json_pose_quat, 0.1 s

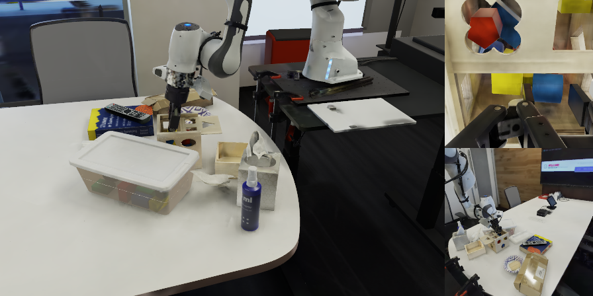R 599 165 123, 18 -2 -98, 12 99 1, 38. Camera 746 1370 786, -22 -83 -52, -97 25 1
{"arm": {"position": [0.599, 0.165, 0.123], "rotation": [0.088, 0.062, 0.994, -0.003], "gripper": 0.038}}

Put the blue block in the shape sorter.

{"arm": {"position": [0.588, 0.162, 0.149], "rotation": [0.084, 0.062, 0.995, -0.006], "gripper": 0.044}}
